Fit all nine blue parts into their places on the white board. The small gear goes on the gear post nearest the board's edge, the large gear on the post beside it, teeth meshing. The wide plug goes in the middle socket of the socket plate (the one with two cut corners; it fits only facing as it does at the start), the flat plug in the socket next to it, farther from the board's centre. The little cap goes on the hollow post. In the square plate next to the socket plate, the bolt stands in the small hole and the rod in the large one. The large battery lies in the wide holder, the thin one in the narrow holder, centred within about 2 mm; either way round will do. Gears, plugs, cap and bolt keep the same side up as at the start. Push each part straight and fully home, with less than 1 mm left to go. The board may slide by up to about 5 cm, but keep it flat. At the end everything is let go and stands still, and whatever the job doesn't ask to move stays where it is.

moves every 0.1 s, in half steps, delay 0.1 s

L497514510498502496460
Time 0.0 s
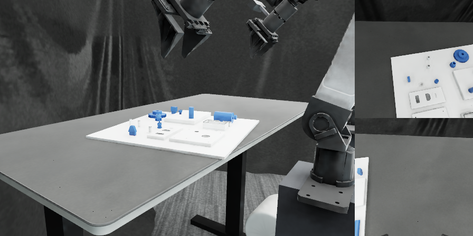C513 R571501520441568543558498581073 L497500420440566545560500580074

L495528521493504493460
L491552537488506487473
L486574552484508482495
L487584554481508480510
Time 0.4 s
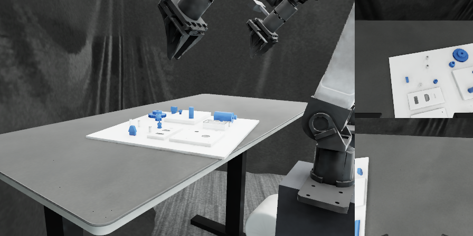C513 R571501520441568543558498581073 L496503423443568545562500578029

L486586550479508480500
L486580550482508482500
L485580554482508482500
L489564540484506486500
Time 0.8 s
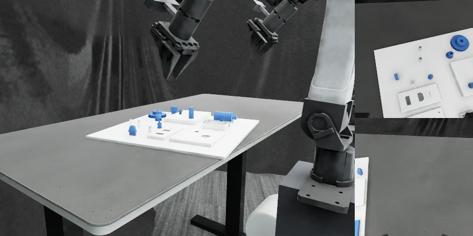C513 R571501520441568543558498581073 L495515431453578542566500575032

L491568539482506486500
L491572541482506484500
L490582550479508480500
L498578534479506480500
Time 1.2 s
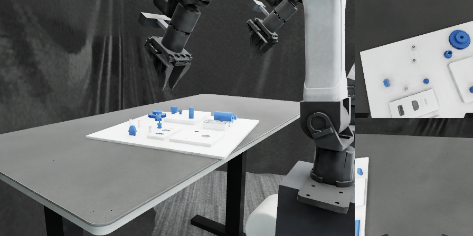C513 R571501520441568543558498581073 L491522440459582539569500572032

L505574526479506480500
L510564519480506482500
L509560521482506484500
L512562517482506484500
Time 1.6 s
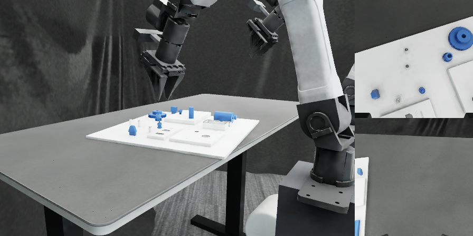C513 R571501520441568543558498581073 L489529446464586536571500570032

L515560508482504484500
L516554502482502484500
L516546502484502486500
L516542502486502488500
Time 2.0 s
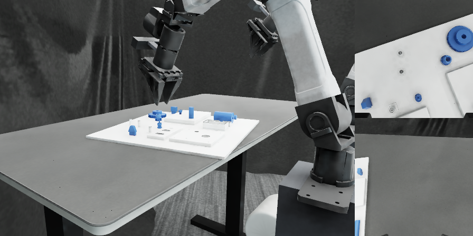C513 R571501520441568543558498581073 L488533450467588535573500569032

L517542504486502488500
L517544504486502488500
L517546504486500488500
L518544498486500488500
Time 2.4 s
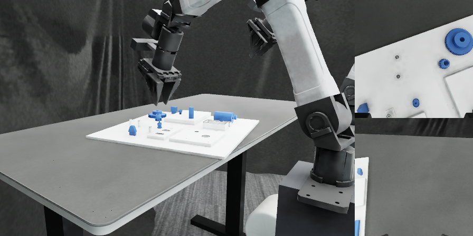C513 R571501520441568543558498581073 L487534453468588535573500568032

L519540492486500488500
L519538490486500488500
L519536488487498490500
L519538488487498490500
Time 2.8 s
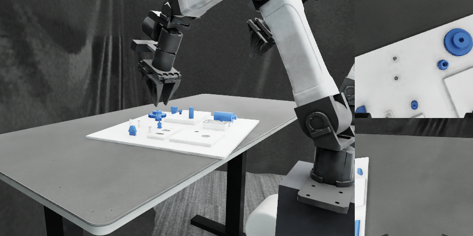C513 R571501520441568543558498581073 L487535454468588534574500568032

L521538487487498490500
L519534488489500489500
L513522490491500493500
L505510493
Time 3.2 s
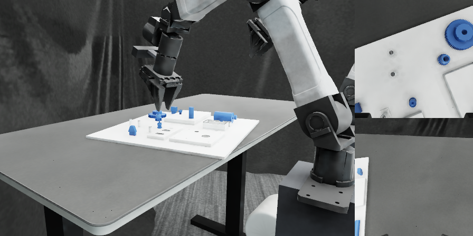C513 R571501520441568543558498581073 L489539453472591530574500568032

hold
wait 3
L495510507
L491522509
L488532514
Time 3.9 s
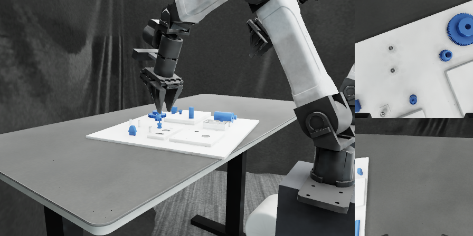C513 R571501520441568543558498581073 L490540452473592529574500568032

L484534516
L482530518
L482522520507500505500
L482516518507500505500
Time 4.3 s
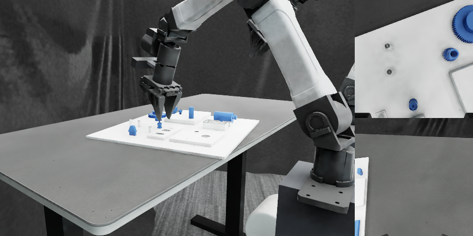C513 R571501520441568543558498581073 L489545452475593527574500568032

L484518518507500505500
L486520514504500503500
L486522514
L489518511
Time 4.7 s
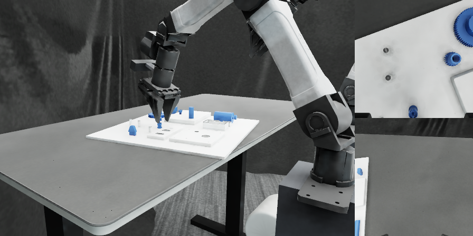C513 R571501520441568543558498581073 L488547454474593527574500568032

L489512511504500503500
L489506511505500505500
L491504509505500505500
L491504509504500503500
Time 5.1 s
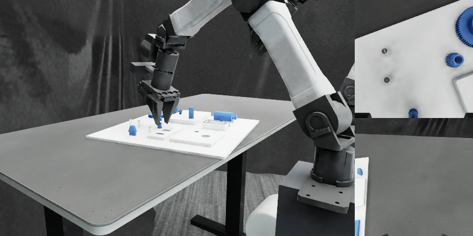C513 R571501520441568543558498581073 L488549454474593527573500568032

L493506507
L495506505
L498506502
L502508500
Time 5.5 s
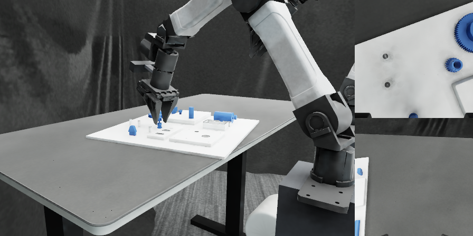C513 R571501520441568543558498581073 L487548455472592529573501568032

L503508496
L503506496
L502504498
hold
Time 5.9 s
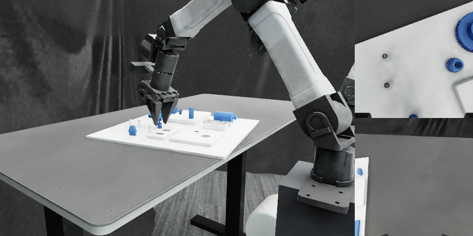C513 R571501520441568543558498581073 L487549455472592529573501568032

hold
hold
hold
hold
L500498500500500500467
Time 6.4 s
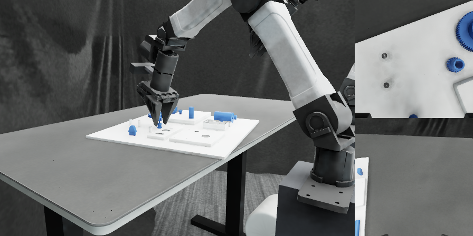C513 R571501520441568543558498581073 L487550455473592529573501568032

L500498498500500500467
L500498498500500500481
L500498498500500500490
L500498500500500500490
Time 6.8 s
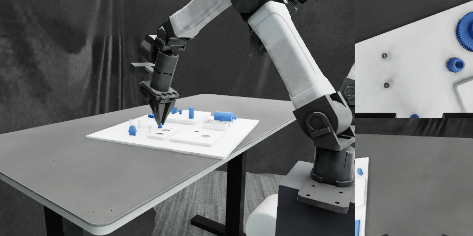C513 R571501520441568543558498581073 L487550455473592529573501568010

L502498500500500500490
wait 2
L500480498502500504490
L500460500507500505490
L496432488511496511490
L493402479516494514490
L483402458518488518490
L469412446518484518490
L466440438514482514490
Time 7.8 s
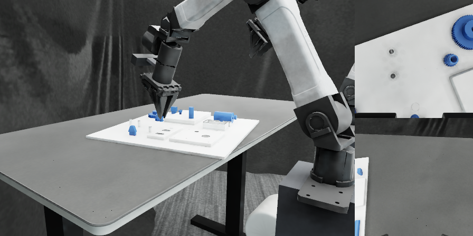C513 R571501520441568543558498581073 L487542451469590531572501569010

L470462455511486511490
L478482473509490511490
L484486486509494511490
L483484490512494513490
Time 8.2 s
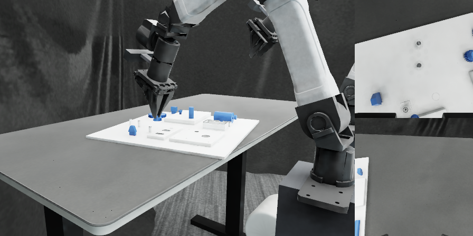C513 R571501520441568543558498581073 L485542443466589530567501574010

L477478491512494513490
L475468495514494512490
L476468501512496513490
L480470505512498513490
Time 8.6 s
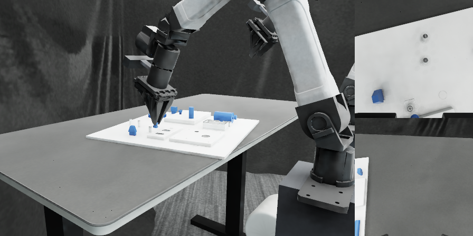C513 R571501520441568543558498581073 L485545441466589529566501575010

L484476504512498513490
L486480502509498511490
L486476504509498511490
L485468506509498511490
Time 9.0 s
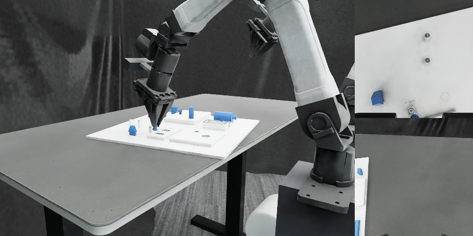C513 R571501520441568543558498581073 L484547441465588530566501575010

L486468504509498511490
L486468502509498509490
L486468502507498509490
L486464504507498509490
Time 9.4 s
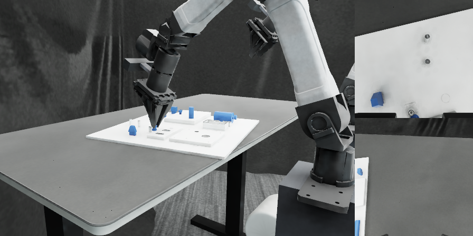C513 R571501520441568543558498581073 L484548441464588531566501575010

L488468504507498509490
L490474503507498507490
L490484501505498505490
L496498501
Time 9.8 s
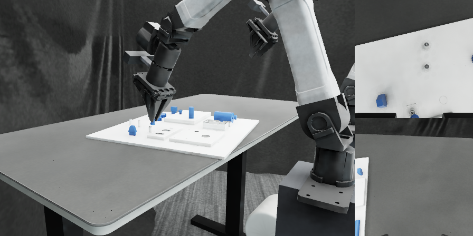C513 R571501520441568543558498581073 L482543442460585534565501576010

L504508498
L506510497
L506510497
L506508499
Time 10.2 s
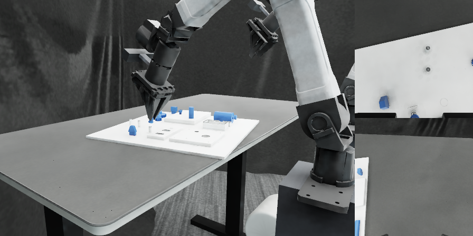C513 R571501520441568543558498581073 L482542442459585534565500576010

L504508499
L504506499
L504506499
L504506499
L504506499
L502506498
L501506496
L501512496
L501516496498500496490
L500520498495500495490
L498522500495500495490
L498522500
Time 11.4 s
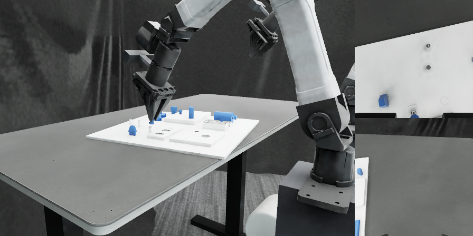C513 R571501520441568543558498581073 L482543441460585534565500576010

L498516500
L496508501
L496506501
L496506501
L496506501
L496506501
L496506501
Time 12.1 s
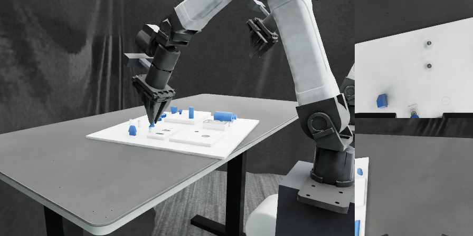C513 R571501520441568543558498581073 L482545441461586533565500576010

L498506500
L502506498
L503506496
L503506496
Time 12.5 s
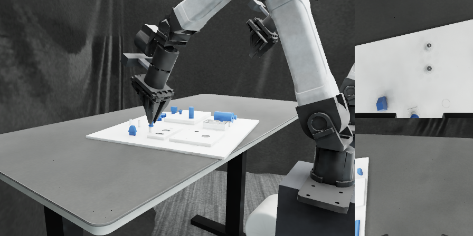C513 R571501520441568543558498581073 L482545442461586533565500576010

L503506496
L502508498
L502510498
L500512498
L500514500
L500514500
L502508500
L502502500500502502490
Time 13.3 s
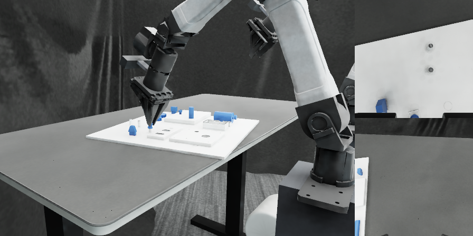C513 R571501520441568543558498581073 L481546442461586533564500576010

L500496502502502502490
L500496500
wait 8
L500494500502500502519
L500492500500500502519
L500478500502500504518
L497458504505500509500
L495426505510500515500
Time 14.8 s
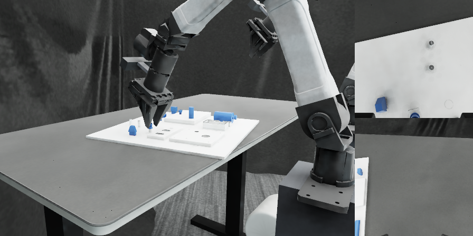C513 R571501520441568543558498581073 L482547441462586532564500576029

L493396507515500520500
L490388503519496524500
L489398495519490524500
L488440481515480522500
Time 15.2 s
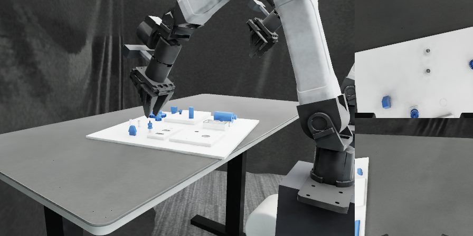C513 R571501520441568543558498581073 L481539441456582537564500577029

L481474474513472521500
L477486479510472517500
L472480483512470519500
L467464492515472522500
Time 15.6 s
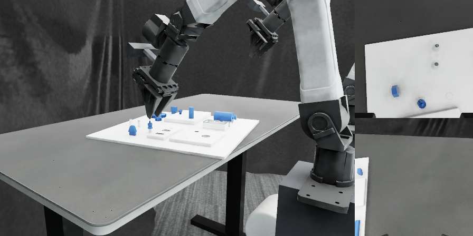C513 R571501520441568543558498581073 L483540436452581535559501581029

L467460496515474524500
L467458496515476522500
L467456498515478522500
L469458496515478520500
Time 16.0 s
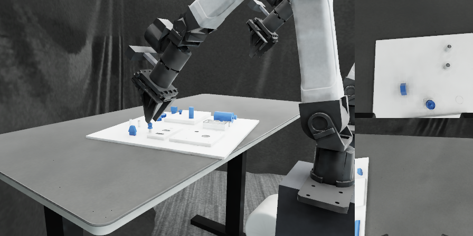C513 R571501520441568543558498581073 L482542434446578531552502586029

L471460496515478520500
L473460497512480519500
L476458501512484517500
L477454507512488517500
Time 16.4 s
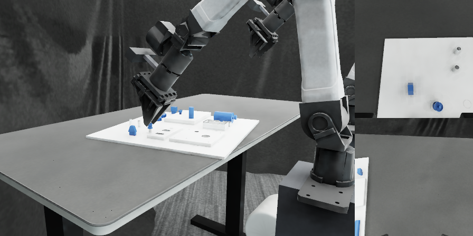C513 R571501520441568543558498581073 L481543432441576528545502589029

L477452509510490517500
L479452507510492515500
L481454507510492513500
L483458508509494511500
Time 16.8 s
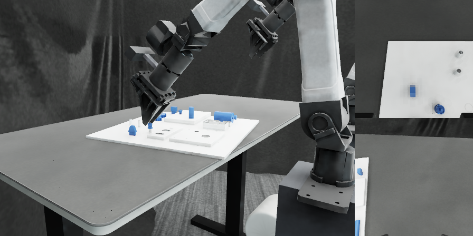C513 R571501520441568543558498581073 L480542431439574528543501590029

L487472508505496509500
L491486505503498506500
L495492505
L499494504
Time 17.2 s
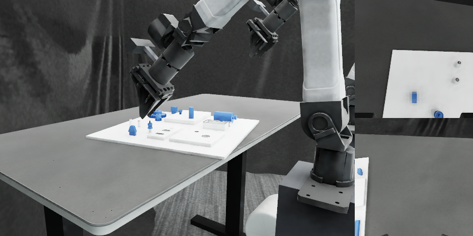C513 R571501520441568543558498581073 L478538432435570528541501591029

L499496506
L499496506
L499496504
L499496504
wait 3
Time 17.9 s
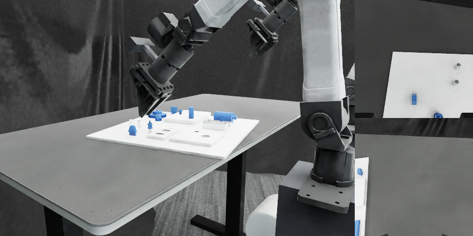C513 R571501520441568543558498581073 L478538432434570529540501591029

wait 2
L491514505
L479526511
L470536518
L468548518
L475554511497502494500
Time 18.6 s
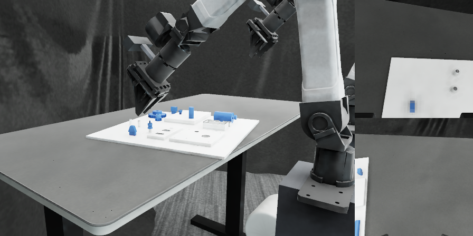C513 R571501520441568543558498581073 L475537434433568530540500591029

L481548507497502494500
L480540505
L484532504
L488534504
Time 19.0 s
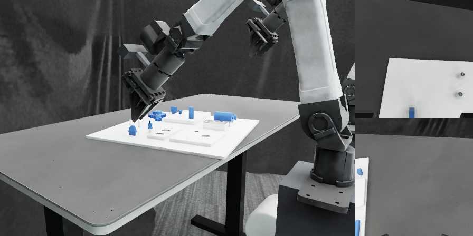C513 R571501520441568543558498581073 L472542436433569529540500592029

L492538503498504496500
L492544501498504496500
L492546501497504494500
L496542499497504494500
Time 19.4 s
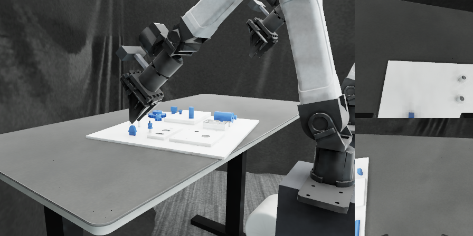C513 R571501520441568543558498581073 L471543437433568529540500592029

L498538496495504495500
L500534498495504495500
L502532498495504495500
L502532498495504495500
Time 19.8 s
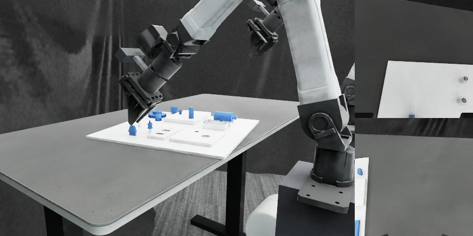C513 R571501520441568543558498581073 L470544437433568529539500592029

L502532498495504495500
L501528496497504494500
L502518498
L502506498
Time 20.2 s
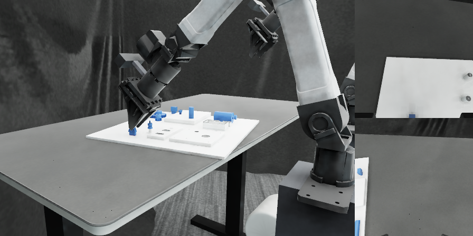C513 R571501520441568543558498581073 L470547436434570528540501592029

hold
L502502502
L504504499
L504504498
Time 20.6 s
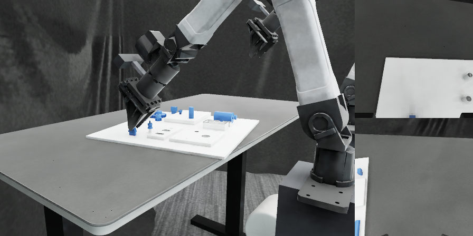C513 R571501520441568543558498581073 L470547436435570529541500591029

L504504498
L504504498
L504504498
L504504498
L504504498
L504504498498500500471
L504504498498500498471
L504504498498500500485
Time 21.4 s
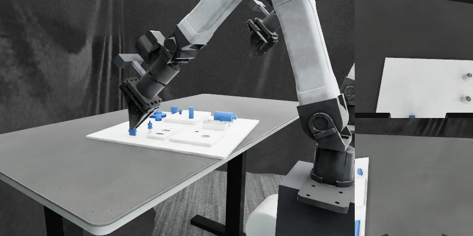C513 R571501520441568543558498581073 L470547437435570530541500591011

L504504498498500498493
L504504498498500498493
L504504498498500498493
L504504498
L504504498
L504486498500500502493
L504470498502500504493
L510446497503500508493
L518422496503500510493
